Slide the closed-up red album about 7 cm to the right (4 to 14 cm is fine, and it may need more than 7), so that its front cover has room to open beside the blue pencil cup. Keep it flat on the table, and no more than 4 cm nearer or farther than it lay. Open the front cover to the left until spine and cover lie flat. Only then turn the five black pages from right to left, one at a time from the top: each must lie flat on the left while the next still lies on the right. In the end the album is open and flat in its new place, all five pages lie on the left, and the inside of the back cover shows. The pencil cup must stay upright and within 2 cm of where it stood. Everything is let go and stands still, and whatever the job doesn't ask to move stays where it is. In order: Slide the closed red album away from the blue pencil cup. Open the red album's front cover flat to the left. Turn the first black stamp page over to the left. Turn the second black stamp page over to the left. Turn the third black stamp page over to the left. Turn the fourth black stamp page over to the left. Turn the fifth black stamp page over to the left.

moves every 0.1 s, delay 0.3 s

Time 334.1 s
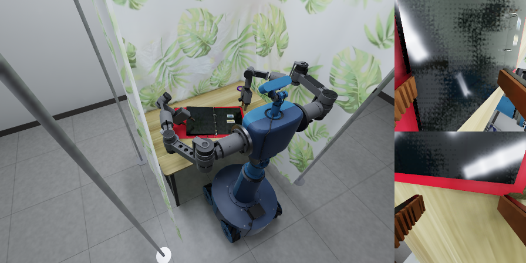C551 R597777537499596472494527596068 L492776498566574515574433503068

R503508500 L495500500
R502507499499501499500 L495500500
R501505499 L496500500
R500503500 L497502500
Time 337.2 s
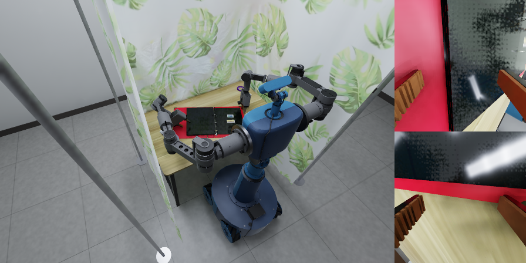C551 R597784536500595470497530595068 L484780498563575518576435502068

R497500500501500500500
R498501500
R498501500
R498500500
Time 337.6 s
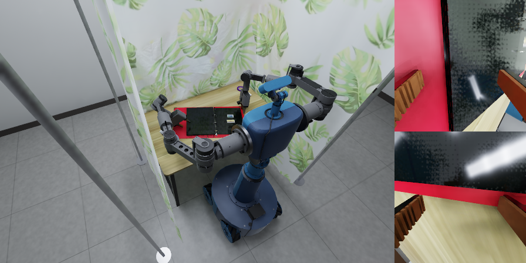C551 R596784536500595470497530595068 L484780498563575518576435502068

R498499500
R497499500499500500500
R498500500
hold
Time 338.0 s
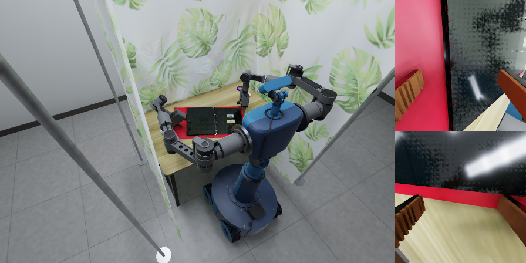C551 R596784536501596470497530595068 L484780498563575518576435502068

hold
hold
hold
R499497501499500502500
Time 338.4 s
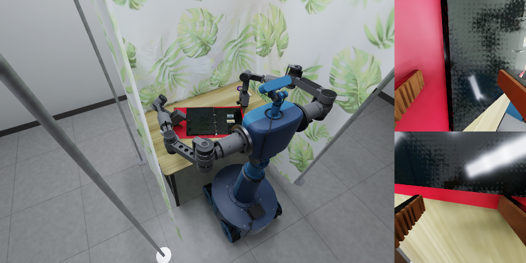C551 R596784536501595470498530595068 L484780498563575518576435502068

R499494501498500505500
R499494500497500506500
R500493500497499506500
R500493500498499506500
R499493500498500506500
R499492501497500506500
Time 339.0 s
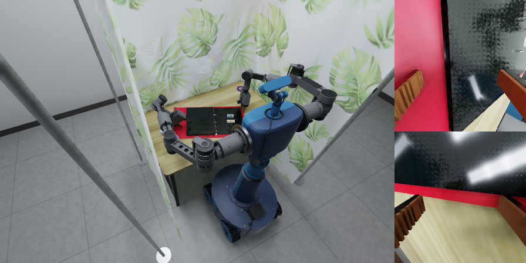C551 R596782536494594466496534594068 L484780498563575518576435502068

R499491501497499506500
R499490500497499505500
R499490500497499505500
R498490500497499506500
